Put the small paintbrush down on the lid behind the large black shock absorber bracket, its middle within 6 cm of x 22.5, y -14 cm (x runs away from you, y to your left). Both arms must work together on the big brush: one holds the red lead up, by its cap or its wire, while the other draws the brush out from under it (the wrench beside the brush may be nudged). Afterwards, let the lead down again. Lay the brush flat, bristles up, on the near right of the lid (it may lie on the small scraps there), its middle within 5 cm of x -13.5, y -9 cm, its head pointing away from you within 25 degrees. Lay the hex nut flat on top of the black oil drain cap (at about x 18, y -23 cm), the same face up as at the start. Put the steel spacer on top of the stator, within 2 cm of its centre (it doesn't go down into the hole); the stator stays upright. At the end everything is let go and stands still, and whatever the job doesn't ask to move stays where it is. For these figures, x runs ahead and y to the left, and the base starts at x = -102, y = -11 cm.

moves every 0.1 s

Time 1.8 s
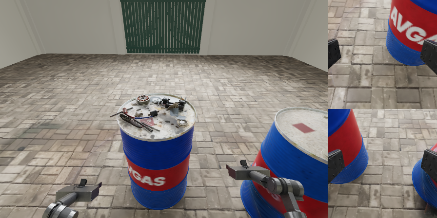C533 R607698394499567575600500501094e612659258 L399714377501569573600499499094e392662240 E500534

R497500500e499500501 B500500498
R486497500498498501500e495500505 L497501499
R475495499496496502500e491499509 L497501499
R464492497495495502500e488499513 L498501499
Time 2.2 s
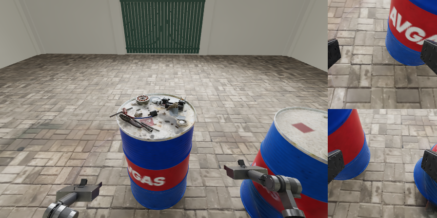C533 R602697393496570571600501504094e610659260 L399714377501569573600499499094e392662240 E500534

R454489495493494502500e484498516
R448486491492492502500e481497519
R444482488491491501500e479495521
R441479483490490500500e476494524
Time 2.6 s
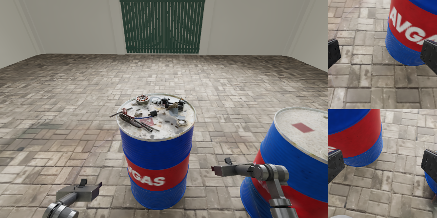C533 R580692387487579560599504516094e603657268 L399714377501569573600499499094e392662240 E500534

R441474478490490500500e475492524
R442471473490490500500e474491525
R446470468489489498500e473489525
R451468465490489497500e473487525
